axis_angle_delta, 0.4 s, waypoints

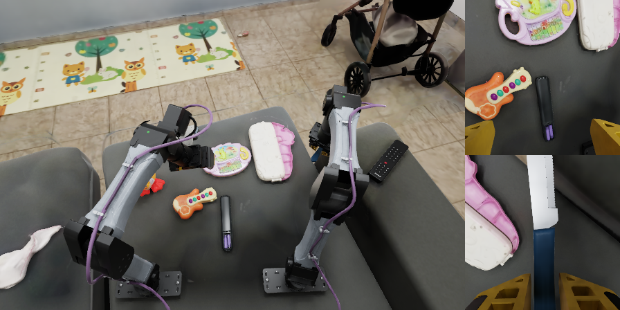R 376 -340 203, 8 -8 -99, -61 -79 2, 17. L 304 69 250, 26 -34 -90, -9 -94 33, 71. Camera -109 -17 935, 54 -3 -84, -3 -100 1

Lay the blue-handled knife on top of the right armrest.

right position: -2.1 -5.3 1.8; rotation: 0.45 -0.58 0.68 2.5; gripper: 0.0
left position: -1.7 -1.0 -4.6; rotation: 0.66 0.71 0.26 9.4; gripper: 7.0
